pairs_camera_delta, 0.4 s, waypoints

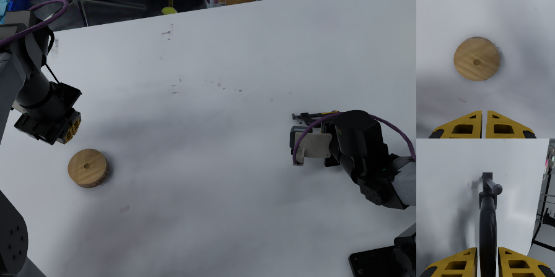R 250 -31 868, -13 -47 87, -8 -87 -48, 13. L -254 -12 738, 8 44 90, 45 -82 36, 0. Camera 806, 0 -44 -90

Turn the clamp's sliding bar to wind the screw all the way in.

R: position x=-9 y=-33 z=+20 rotation rx=-0.7 ry=+1.7 rz=+1.4 grip=-13 | L: position x=+0 y=+0 z=+0 rotation rx=-0.1 ry=+0.0 rz=+0.0
